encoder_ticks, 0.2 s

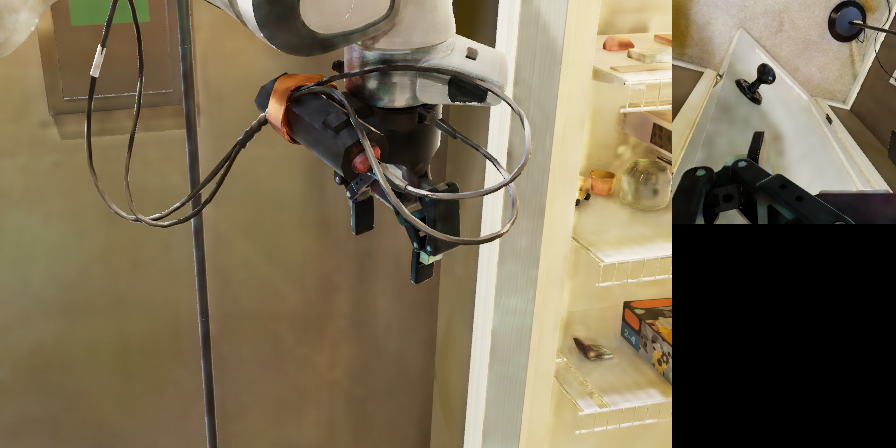R joints 6 -24 3 -119 8 100 -4, 437 106 1200, 6 14 -99, -21 97 13, 85. Camera 142 -518 1540, 33 85 -41, 93 -36 0
2113,1773,2082,698,2144,3183,2005,85

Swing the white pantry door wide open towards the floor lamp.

2127,1611,1975,557,2206,3296,1778,85
